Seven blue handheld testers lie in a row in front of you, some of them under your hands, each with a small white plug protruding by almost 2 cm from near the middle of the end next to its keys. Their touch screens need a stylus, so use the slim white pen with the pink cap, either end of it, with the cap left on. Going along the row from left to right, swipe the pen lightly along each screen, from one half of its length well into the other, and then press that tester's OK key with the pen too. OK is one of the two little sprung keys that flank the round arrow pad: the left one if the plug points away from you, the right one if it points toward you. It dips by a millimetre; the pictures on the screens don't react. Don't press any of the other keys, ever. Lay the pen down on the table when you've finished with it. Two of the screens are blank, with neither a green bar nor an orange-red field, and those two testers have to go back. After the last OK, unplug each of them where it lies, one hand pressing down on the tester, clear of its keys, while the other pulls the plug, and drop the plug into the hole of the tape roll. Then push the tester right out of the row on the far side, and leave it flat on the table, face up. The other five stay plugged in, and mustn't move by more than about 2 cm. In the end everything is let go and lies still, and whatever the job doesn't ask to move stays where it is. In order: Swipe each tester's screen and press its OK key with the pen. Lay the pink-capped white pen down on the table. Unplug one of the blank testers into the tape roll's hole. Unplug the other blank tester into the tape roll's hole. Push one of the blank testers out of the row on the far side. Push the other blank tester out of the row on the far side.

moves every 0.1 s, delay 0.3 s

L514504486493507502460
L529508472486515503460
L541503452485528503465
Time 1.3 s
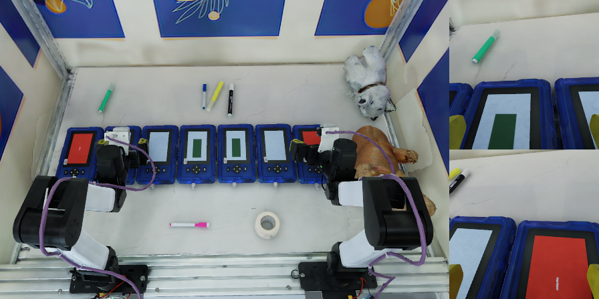C560 R564726388477542588597516518093 L421724390491534594599510506094

L547497440486539502485
L545496437488546503492
L545495440489549504500
L541502441488550505500
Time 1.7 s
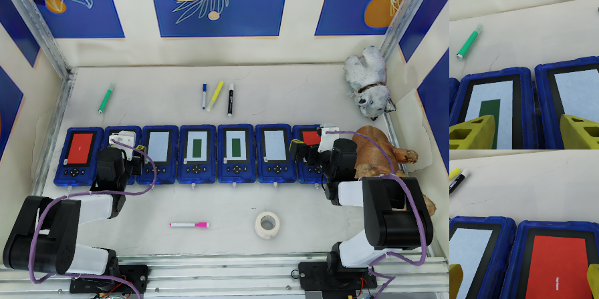C560 R564726388477542588597516517093 L428722382504540591599513490045

L541504440488551505500
L539501442488551503500
L538498443489551502500
L539496442490551502500
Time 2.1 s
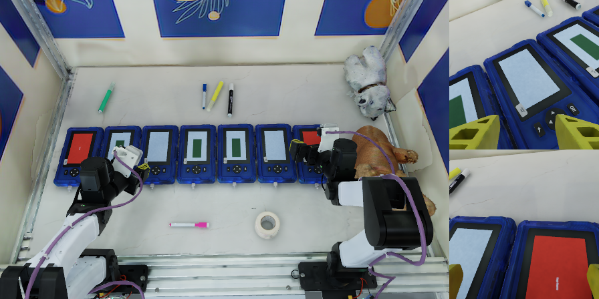C560 R564726388477542588597516517093 L438719366537548579586515451041

L539497441489550502500
L540495445490547500500
L540492449492545498500
L541506446491540499500
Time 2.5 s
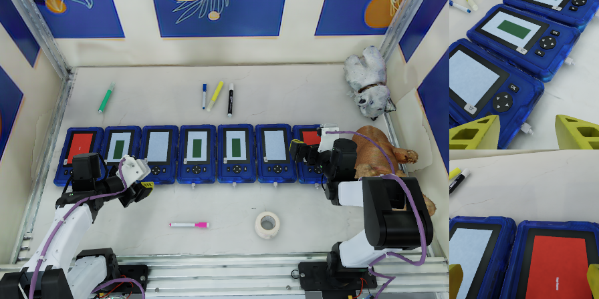C560 R564726388477542588597516517093 L447720353563559551554513417041

L538519443491535502500
L530527448492523501500
L518533456492511501500
L506531472493503501500
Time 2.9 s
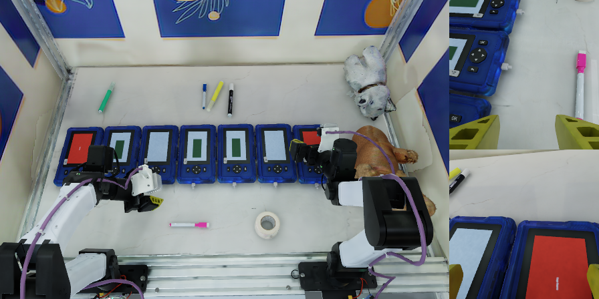C560 R564726388477542588597516517093 L458722341575564517514509401041

L503522488495500501500
L503508500499500497500
L504503501500501493500
L504499498500501493500
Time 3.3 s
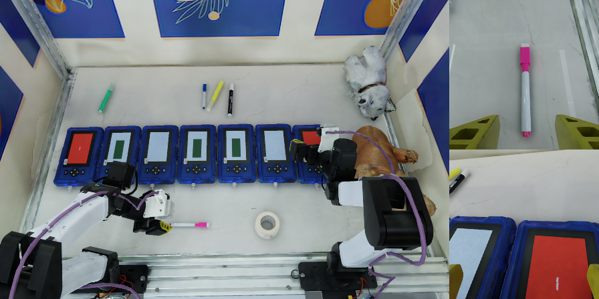C560 R564726388477542588597516517093 L463732326574567499498500400041

L504497496500501494500
L505494496499501494500
L504494495498501494500
L504494494498501495500
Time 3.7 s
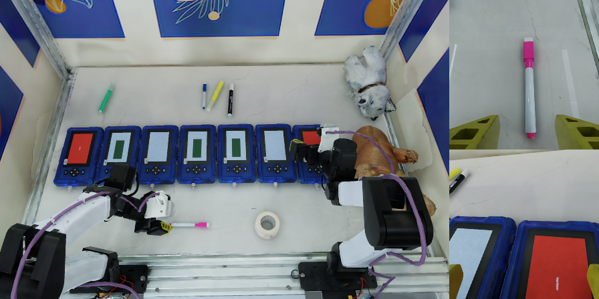C560 R564726388477542588597516517093 L463735328575567500498501400041

L504495494498501495500
L504496494498501496500
L503497496498501497500
L501497497
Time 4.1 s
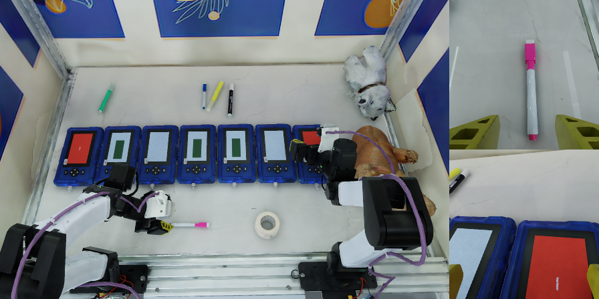C560 R564726388477542588597516517093 L464735328576565500498502400041

L500498499
hold
hold
hold
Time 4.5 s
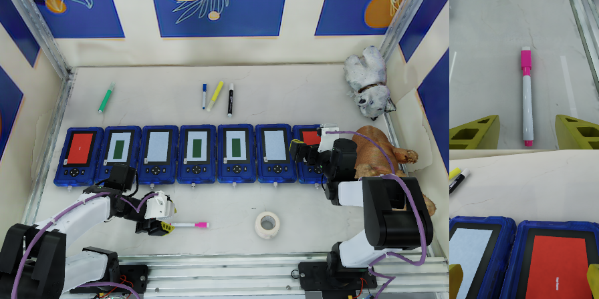C560 R564726388477542588597516517093 L465734327578563498497501400041

L514500509502495501500
L529499518504490501500
L535509511503493502500
L532518507502494503500
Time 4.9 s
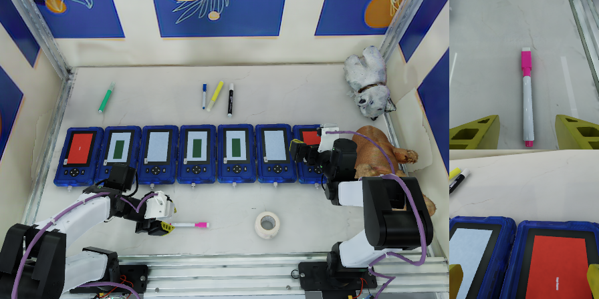C560 R564726388477542588597516517093 L465733327578562498497501400041

L518523508500493504500
L508525510500492505500
L502519514502492504500
L501516513504494503500
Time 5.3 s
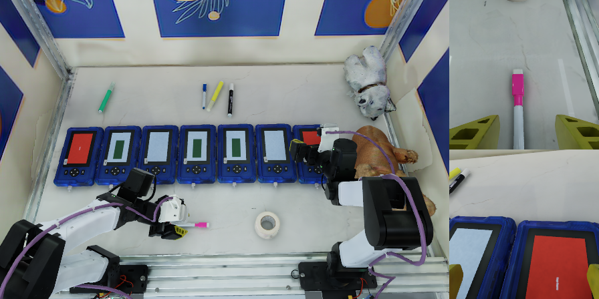C560 R564726388477542588597516517093 L474736324578563496496499400041

L501509511505498500500
L502504510506500497500
L502502509506500497500
L502501507506501498500
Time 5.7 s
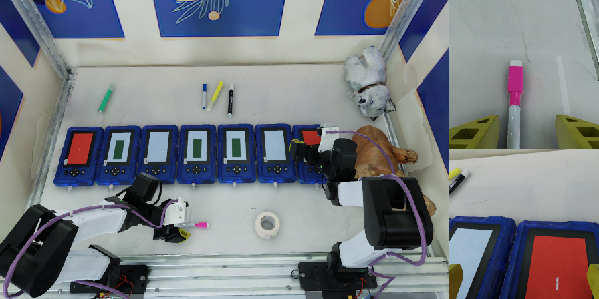C560 R564726388477542588597516517093 L475742324576565497500495400041

L502500506505501498500
L502500506504500499500
L502500506503500499500
L502501505503500499500
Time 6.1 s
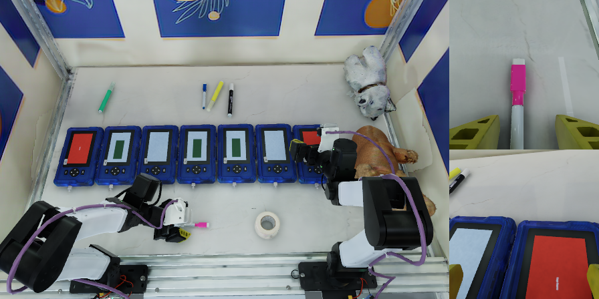C560 R564726388477542588597516517093 L475743325577564497499497400041

L502501505
L502500504
L501500502
hold
